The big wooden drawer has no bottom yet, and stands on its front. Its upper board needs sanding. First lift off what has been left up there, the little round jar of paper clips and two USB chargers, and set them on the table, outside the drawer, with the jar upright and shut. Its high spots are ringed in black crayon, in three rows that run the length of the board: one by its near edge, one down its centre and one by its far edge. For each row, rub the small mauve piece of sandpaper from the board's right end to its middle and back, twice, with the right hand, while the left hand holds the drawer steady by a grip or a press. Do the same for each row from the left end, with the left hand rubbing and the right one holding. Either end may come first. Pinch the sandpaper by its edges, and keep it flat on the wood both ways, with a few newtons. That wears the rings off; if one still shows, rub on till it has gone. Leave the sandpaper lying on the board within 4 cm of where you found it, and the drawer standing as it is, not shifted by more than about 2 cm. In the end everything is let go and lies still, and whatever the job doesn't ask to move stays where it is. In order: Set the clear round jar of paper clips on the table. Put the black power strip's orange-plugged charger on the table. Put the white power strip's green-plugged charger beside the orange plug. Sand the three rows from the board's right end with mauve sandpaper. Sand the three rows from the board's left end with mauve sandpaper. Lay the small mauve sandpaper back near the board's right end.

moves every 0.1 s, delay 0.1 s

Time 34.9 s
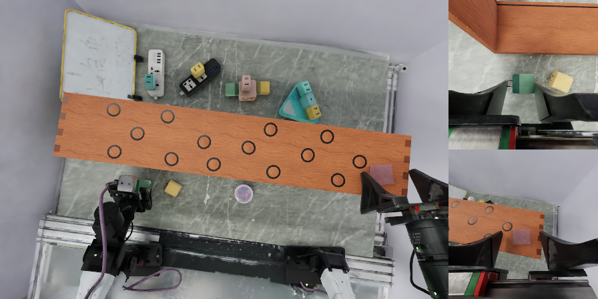C586 R579617246495535593600499506091 L432707235510565576599500488062

L496515495498499501517
L496511497499499501517
L496507499500499501516
L496506499
L497507498
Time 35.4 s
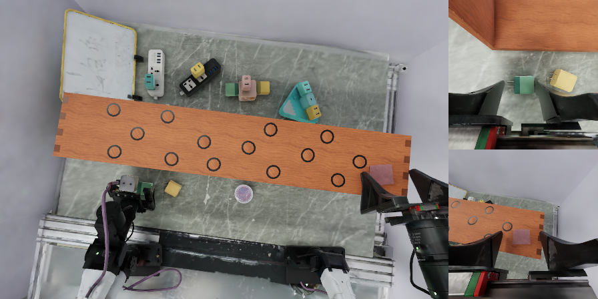C586 R579617246495535593600499506091 L432709235509566575599500488078

L497507498
L498505498
hold
hold
hold
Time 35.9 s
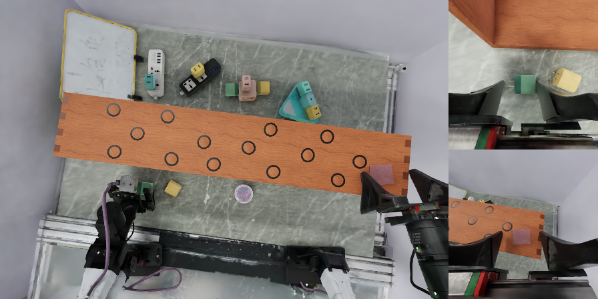C586 R579617246495535593600499506091 L431711234508566575599500489078

hold
hold
L499504484491501501500
L498508468483501501500
L498489466481500501500
L498464473485500501500
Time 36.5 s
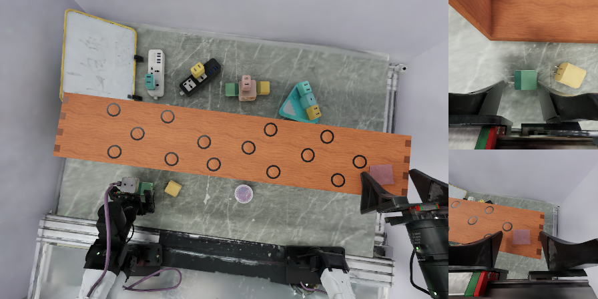C586 R579617246495535593600499506091 L431713229507573568599500489078

L500435487494500500514
L501419496503500499514
L501414497507500499510
L501411498509500499500
L501411497509500499500
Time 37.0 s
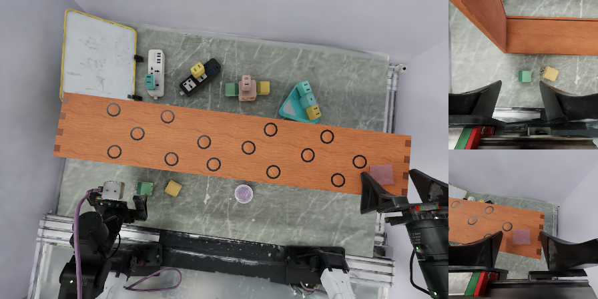C586 R579617246495535593600499506091 L431681232508565576599501489092

L501410497509500499500
L501412496508500499500
L501415496506500499500
L500415498507499499500
L498414499509498499500
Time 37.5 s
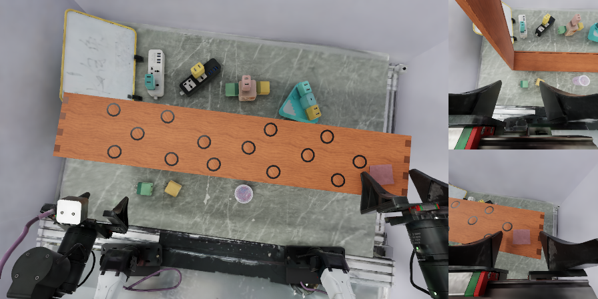C586 R579617246495535593600499506091 L431643234509549587599501489092

L500411510514496498500
L502407519518495498500
L518427542516496496500
L531446562512497495500
L539476570506499496500
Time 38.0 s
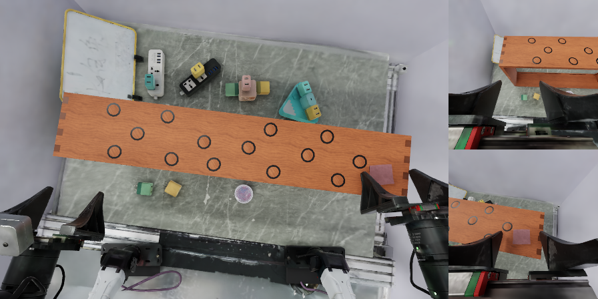C586 R579617246495535593600499506091 L436612245510531594599502489092

L539491569502499496500
L529498547500499497500
L520495527500499497500
L509482508504499496500
L505479501506499496500
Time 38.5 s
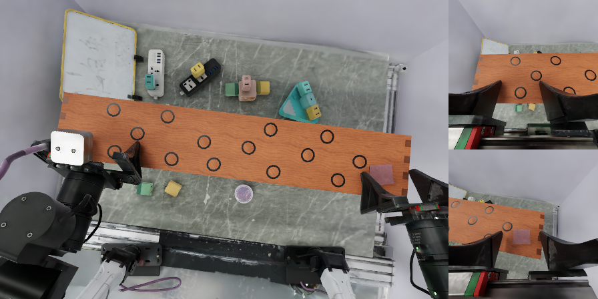C586 R579617246495535593600499506091 L449619264511540591599503486092

L502482499505499496500
L502483499505499496500
L502484499504499497500
L502484498504499497500
L502485498504499497500
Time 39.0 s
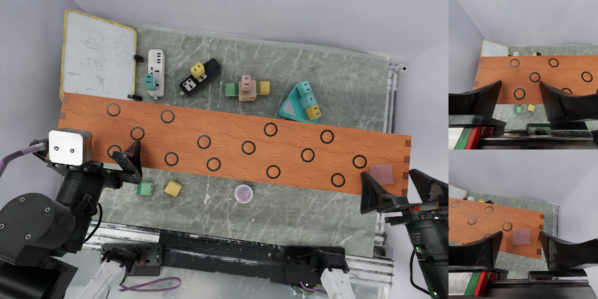C586 R579617246495535593600499506091 L449617264511538592599502487092

L502491499503499498500
L500496499
L500498499
hold
hold
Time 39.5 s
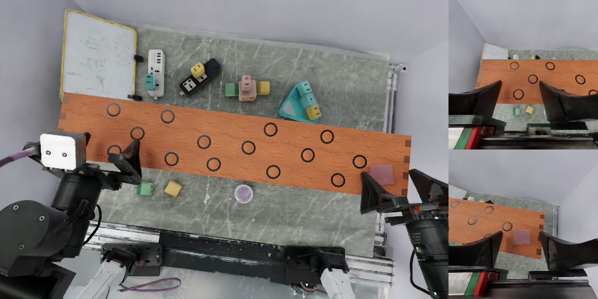C586 R579617246495535593600499506091 L449615264511536593599501488092

hold
R500503499500500500483
R500505499500499500483
R500507498500499500478
R500509498500498500489
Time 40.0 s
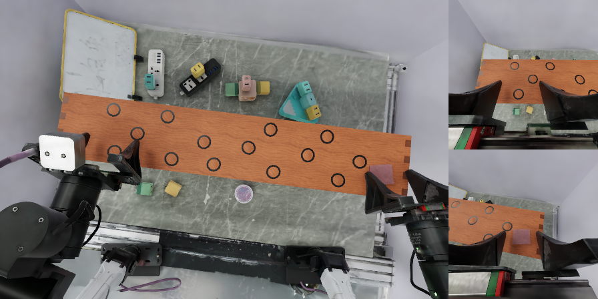C586 R579617246495535594600499505072 L449614264511535593599501488092

R499510499500498500489
R499509501500498500495
R499508502
R499507502
R499507502
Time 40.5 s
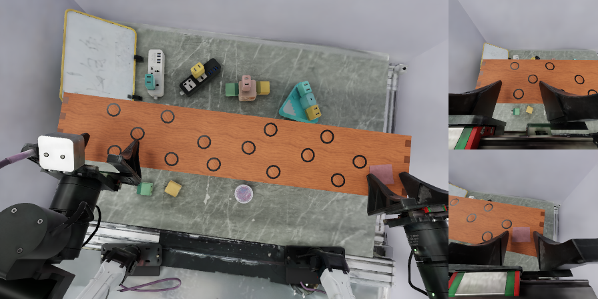C586 R579619245494535593600500506061 L449614264511535593599501488092

R499506501
R499506501
R499506502
R499506502
R499506502
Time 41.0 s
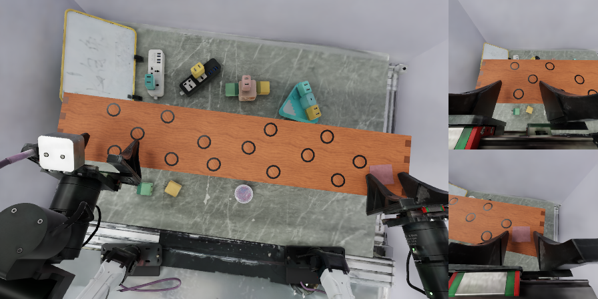C586 R579619245494535593600500506061 L449614264511535593599501488092

R499507502
R499507501
R499507501
R499506501
R499506502
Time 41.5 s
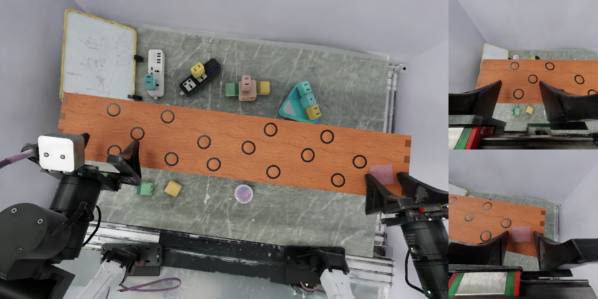C586 R579620245494535594600500506061 L449614264511535593599501488092

R499507502
R499508502
R499508501
R499509501
R499509501
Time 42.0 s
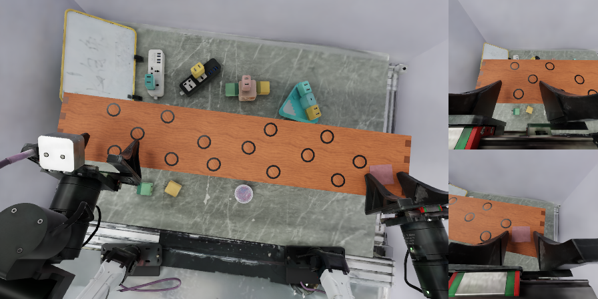C586 R579620245494534594600500506061 L449614264511535593599501488092

R499510501
R499511501
R499511501
R499512501
R499513501
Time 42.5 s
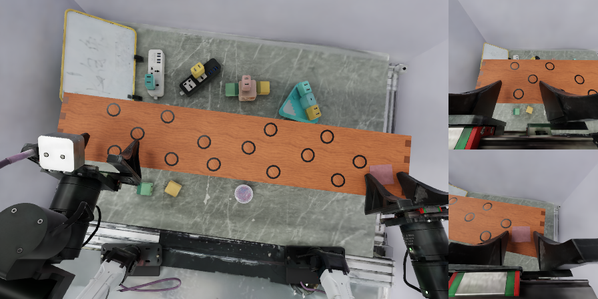C586 R579620245494533594600499506061 L449614264511535593599501488092

R499513501
R499514501497499500500
R500500500500500500500
hold
hold
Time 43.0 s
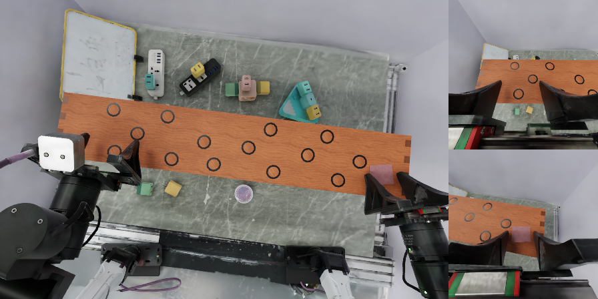C586 R579620245494532595600499506061 L449614264511535593599501488092

hold
R500501501498499500500
R499501502496499500500
R499502502496498500500
R498502500
R498505499
R500500500500500500500
hold
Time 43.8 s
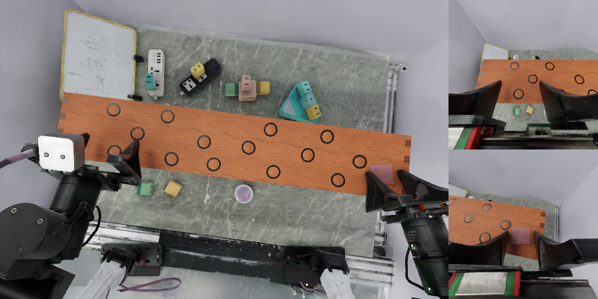C586 R579620246494534594600500506061 L449614264511535593599501488092

hold
hold
R499499498
R498499497
R498499497
R498498497
R498498497
R498499497
R498498497
R498498497
R499498497
R499499498
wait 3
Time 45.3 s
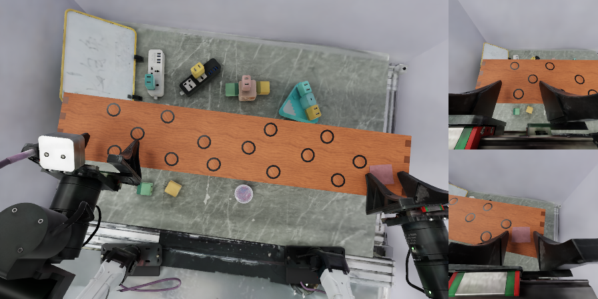C586 R579620245494534594600500506061 L449614264511535593599501488092

hold
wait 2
R500500501500500500488
R500500501500500500488
R500500501500500500486
R500500501500500500494
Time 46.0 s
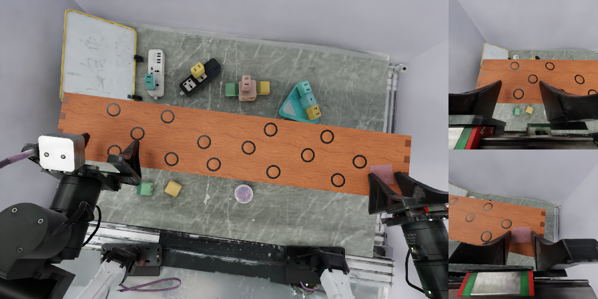C586 R579620245494534594600500507048 L449614264511535593599501488092

hold
hold
hold
hold
R500500501500500500484
R500500501500500500484
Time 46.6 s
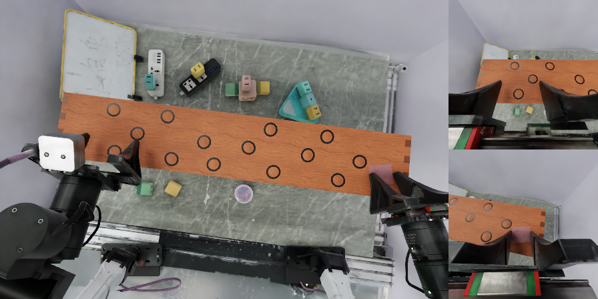C586 R579620245494534594600500507044 L449614264511535593599501488092

R500500501500500500486
R500500501500500500486
R500500501500500500486
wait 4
R507492507501505500490 L500502502501500499500
R514483514502510500490 L501503504503500498500
R522481530504516499490 L501507503503500498500
R526484541505520499490 L500506500503500499500
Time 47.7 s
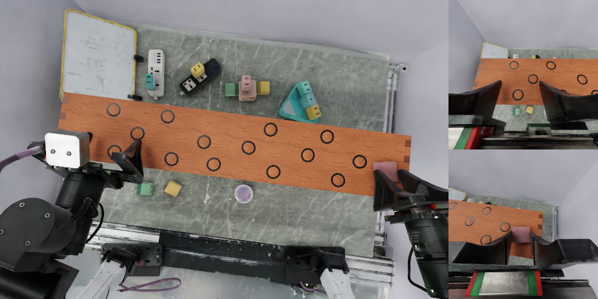C586 R581615249500532595600499501043 L450618265511537592599501488092

R521497538502516500490 L498502496503500499500
R515503530501512500490 L497500495502500499500
R509505513500506500490 L497505495500500500500
R503501502502502500490 L498509496498500500500
R501506498500501500490 L499515495495500502500
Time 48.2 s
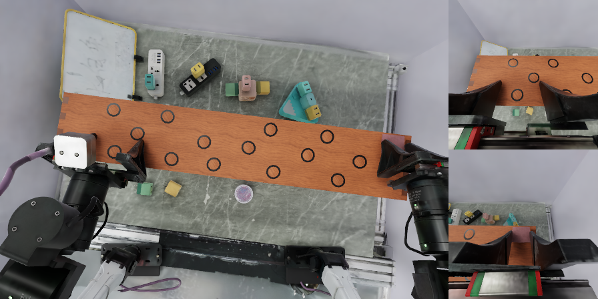C586 R586619261511536593599499489043 L450620265511535593599501488092

R501512497498501500490 L498521494492500503500
R501519495495501500490 L497533491487501505500
R501523494493501500490 L496545488482501506500
R501535490488500501490 L495558484476501508500
R500547487482500501490 L494571479471501510500
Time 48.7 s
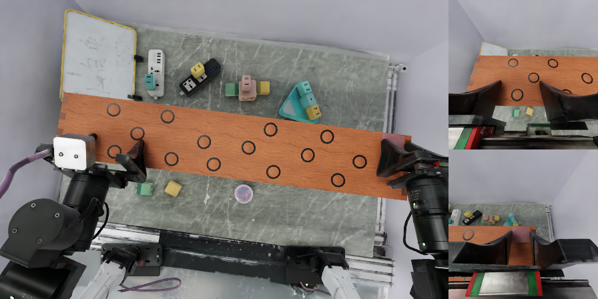C586 R586620261511536593599499488043 L450620265511534593599500488092

R500551486480500501490 L494570480471501510500
R500556484478500502490 L494567479472501510500
R500555484478500502490 L493566478472501510500
R500555484478500502490 L494566478472501510500
R500555484478500501490 L493566478472501510500
R500555484478500501490 L493566478472501510500
R500555484478500501490 L493566478472501510500
R500555484478500501490 L493565478472501510500
R500555484478500501490 L493565478472501510500
R500555484478500501490 L493566478472501510500
R490555485479498506490 L493565478472501510500
R480555486479495511490 L493566478472501510500
R473555486479494511490 L493565478472501510500
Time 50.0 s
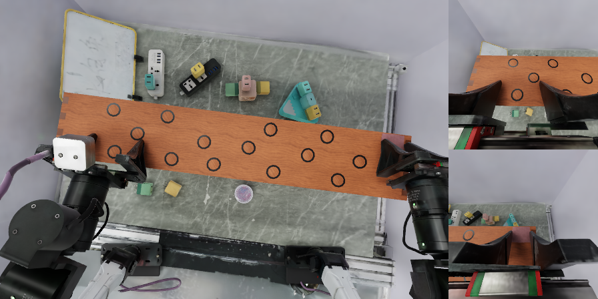C586 R586620261512535593599500487043 L450620265511534593599500488092

R467554487479493510490 L494566478472501510500
R461555488479493508490 L494566478472501510500
R461554488479494505490 L493565478472501510500
R463554489479495503490 L492566479472501510500
R466554490479497502490 L492566478472501510500
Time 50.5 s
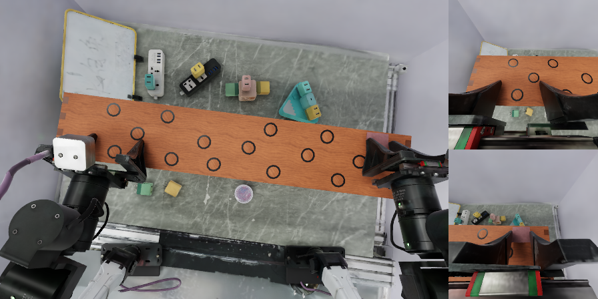C586 R576619262506535594600504492043 L450620265511534593599500488092

R468553491479497501490 L493566478472501510500
R468552491480498501490 L494565478472501510500
R468550490480497500490 L494566478472501510500
R467548491481497500490 L494565478472501510500
R466551491480496499490 L493565478472501510500
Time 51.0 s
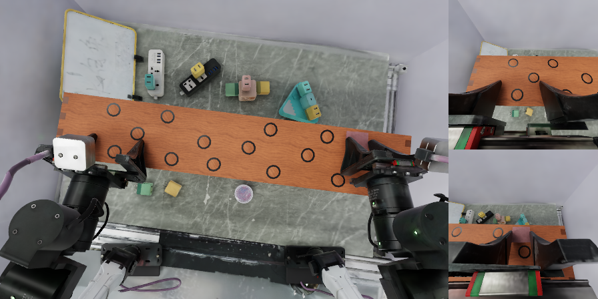C586 R566619262507534594600504492043 L450620265511534593599500488092

R465553490479496498490 L492566479472501510500
R465556489478495498490 L492565479472501510500
R464560488476494497490 L493566478472501510500
R465559488477494497490 L494565478472501510500
R466559488477494496490 L494566478472501510500
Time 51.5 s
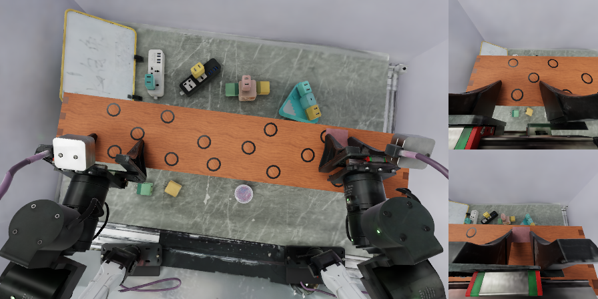C586 R556619264506534594600505491043 L450620265511534593599500488092

R467558489478494495490 L493566478472501510500
R466557489479494495490 L493565478472501510500
R465557489479493495490 L493566478472501510500
R464557489479493495490 L493566478472501510500
R465554490480493495490 L493566478472501510500
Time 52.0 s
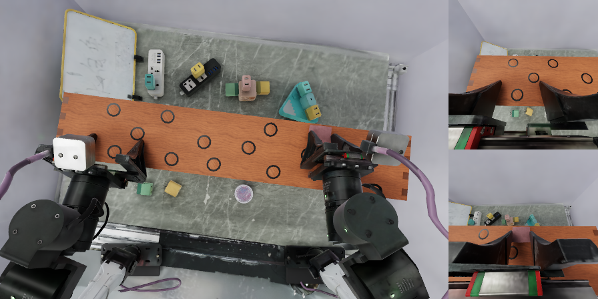C586 R548619266508533594599504490043 L450620265511534593599500488092

R465551491481494496490 L493565478472501510500
R469545492484495496490 L493565478472501510500
R470543493485496495490 L493566478472501510500
R468544493485496495490 L493566478472501510500
R466543494485495495490 L493566478472501510500
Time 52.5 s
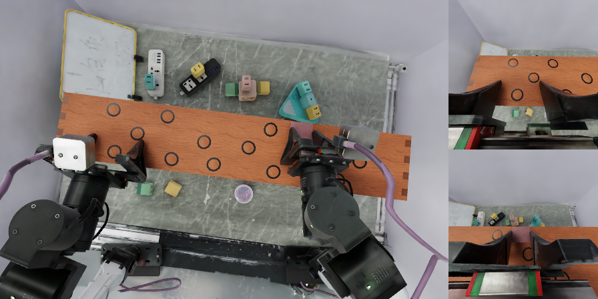C586 R538619268508533594599505490043 L450620265511534593599500488092

R465546493484494495490 L493566478472501510500
R465549492483494494490 L493565478472501510500
R464552491483493494490 L493565478472501510500
R462555491482493493490 L494566478472501510500
R463554491482493493490 L494566478472501510500
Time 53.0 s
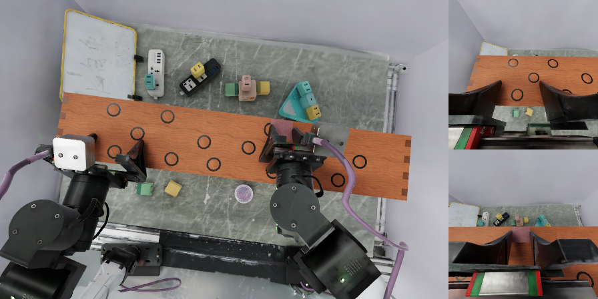C586 R529619269508532594599506490043 L450620265511534593599500488092

R463554491482492493490 L494565478472501510500
R464554491482492493490 L493566479472501510500
R465554490483492492490 L492566479472501510500
R464553490483492492490 L492566479472501510500
R463553490483492492490 L493566478472501510500
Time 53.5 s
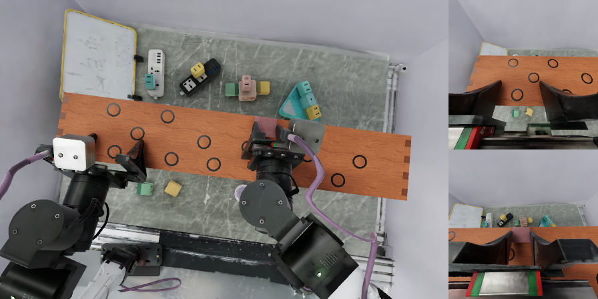C586 R521619270509532594599506489043 L450620265511534593599500488092

R463552490483492493490 L494565478472501510500
R465550490484493494490 L494565478472501510500
R471544491486494494490 L493565478472501510500
R473540492487494494490 L493566478472501510500
R471540492487491494490 L493566478472501510500
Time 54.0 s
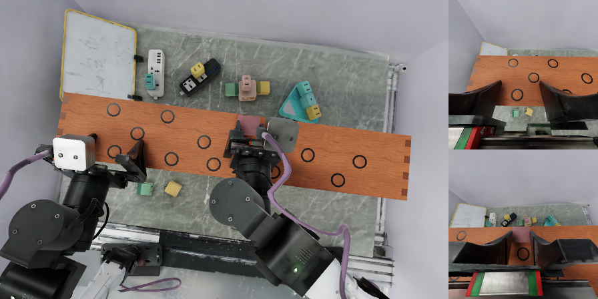C586 R512619271508532594599507489043 L450620265511534593599500488092

R471540492487489493490 L493566478472501510500
R470541492487487493490 L493565478472501510500
R467542492487485493490 L493566478472501510500
R464543492486482493490 L493566478472501510500
R461543492486480493490 L493565478472501510500
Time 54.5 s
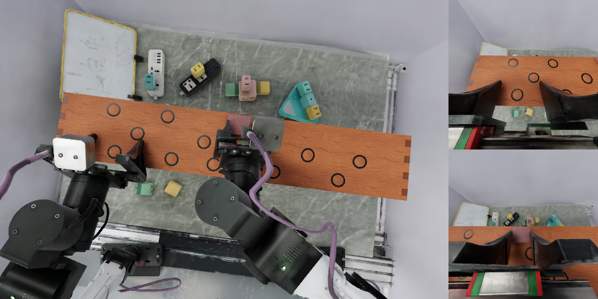C586 R508619272505532595599507492043 L450620265511534593599500488092

R464543492486481493490 L493566478472501510500
R469543492486484493490 L494566478472501510500
R474543491487486493490 L493566478472501510500
R477543491487487493490 L493565478472501510500
R479544491487488493490 L493566478472501510500
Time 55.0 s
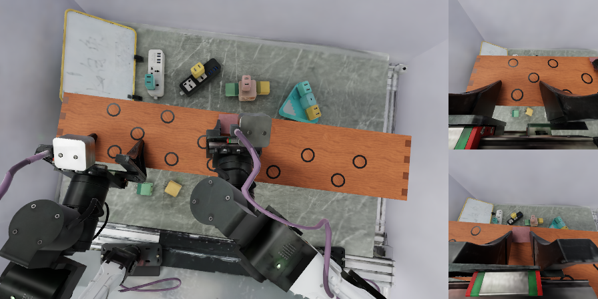C586 R504619272499532595600507499043 L450620265511534593599500488092

R481544491487489492490 L493565478472501510500
R482543491487490493490 L493566478472501510500
R482543491487490493490 L493565478472501510500
R506544493486496477490 L493565478472501510500
R531545495484502461490 L493566478472501510500
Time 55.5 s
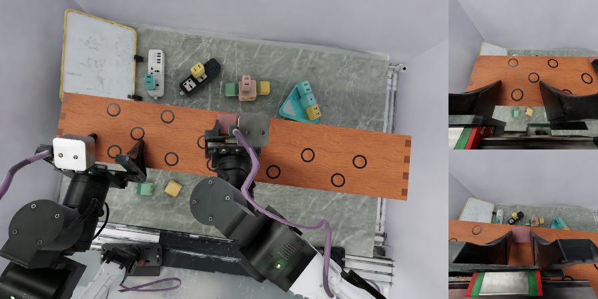C586 R504619272498532595600506500043 L450620265511534593599500488092

R538543494485506462490 L493566478472501510500
R545540493486509467490 L494565478472501510500
R550539491486511472490 L494565478472501510500
R556538490486513472490 L493565478472501510500
R564538489486514472490 L492565479472501510500
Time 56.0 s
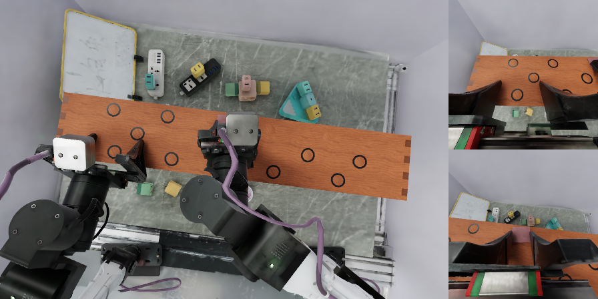C586 R503620272501533594600499499043 L450620265511534593599500488092

R571537488486515472490 L492566479472501510500
R576538487485514472490 L493565478472501510500
R578538488485512472490 L494566478472501510500
R576538488484510472490 L494565478472501510500
R574538488484509472490 L493566478472501510500
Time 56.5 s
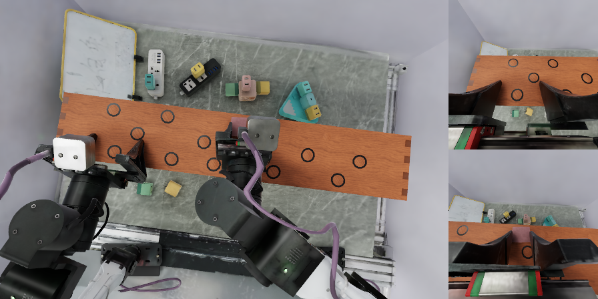C586 R513620270508534594600499492043 L450620265511534593599500488092

R571538489484508473490 L493566478472501510500
R568539488484507474490 L493566478472501510500
R567539488483506475490 L493565478472501510500
R570540487483507475490 L493566478472501510500
R568540487482507477490 L493565478472501510500
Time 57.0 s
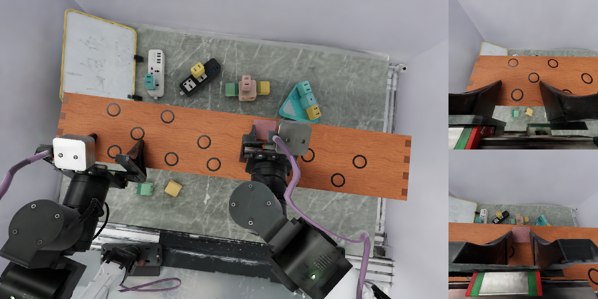C586 R524619269511533594599496490043 L450620265511534593599500488092

R565541486482506477490 L493566478472501510500
R564542485482505478490 L493565478472501510500
R564542484482505477490 L493565478472501510500
R566545483480505476490 L493565478472501510500
R565546482479505476490 L493565478472501510500
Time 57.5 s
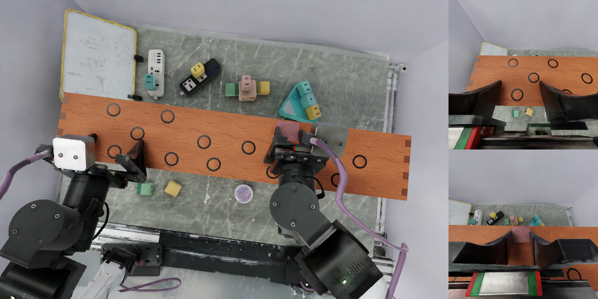C586 R536620268512534593599497488043 L450620265511534593599500488092

R565551480477505475490 L494565478472501510500
R567556476474506474490 L494566478472501510500
R566556476474506474490 L493565478472501510500
R564557475474506475490 L492565479472501510500
R563557474473505476490 L492566478472501510500
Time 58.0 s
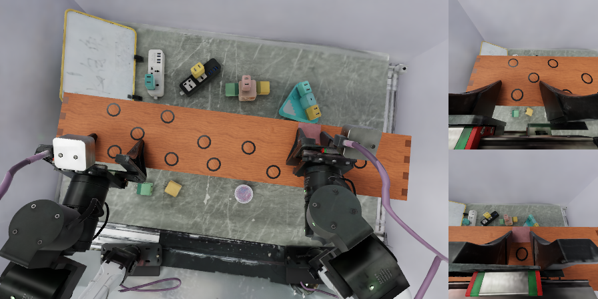C586 R546620267513534593599497488043 L450620265511534593599500488092

R562558474473505476490 L494565478472501510500
R562558473472506477490 L494566478472501510500
R560559473473506478490 L494566478472501510500
R558557474474506480490 L493566479472501510500
R556555474475506482490 L493566478472501510500
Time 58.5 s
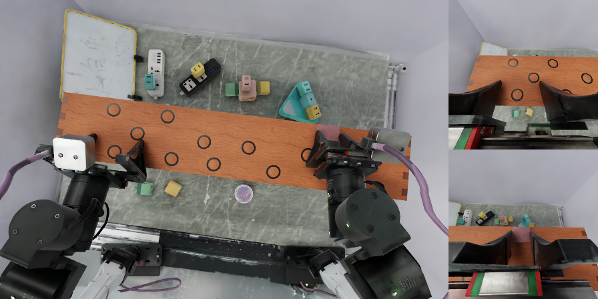C586 R555620265512534593599496488043 L450620265511534593599500488092

R556552476476505483490 L493566478472501510500
R553549477477505485490 L493565478472501510500
R553550477477505486490 L493565478472501510500
R552550476477504487490 L493566478472501510500
R551551476477504487490 L493565478472501510500
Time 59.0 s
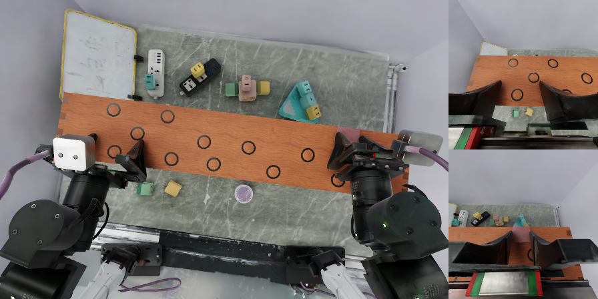C586 R565620264513534593599497487043 L450620265511534593599500488092

R551551475477504488490 L493565478472501510500
R549552475476504489490 L493565478472501510500
R548552475476504490490 L493565478472501510500
R547552476476504491490 L493565478472501510500
R546553475476504492490 L493566478472501510500
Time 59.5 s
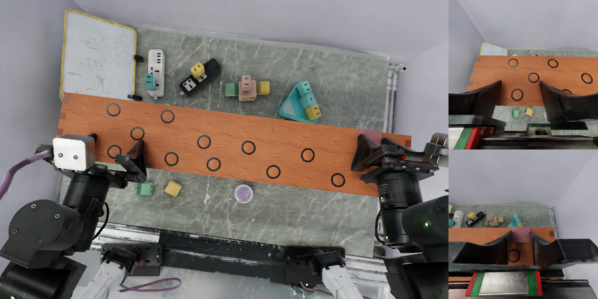C586 R577620263513534593599497487043 L450620265511534593599500488092

R546553475477505493490 L493566478472501510500
R545553475477505494490 L493565478472501510500
R537552475477505494490 L493566478472501510500
R528553476477504493490 L493565478472501510500
R521553477477504493490 L494566478472501510500
